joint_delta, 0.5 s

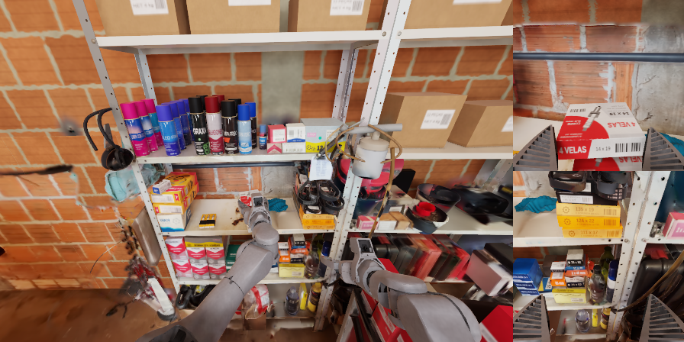R joints -96 -1 5 -136 2 -60 2, 360 -275 66, 77 -4 -64, -4 -100 1, 119. L joints 56 -3 34 -78 -14 12 44, 598 48 162, 96 15 -24, 16 -99 0, 107. Base. Camera -106 24 676, 89 0 -46, -1 -100 -2

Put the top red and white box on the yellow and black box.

L516533481421487554492489 B500500500
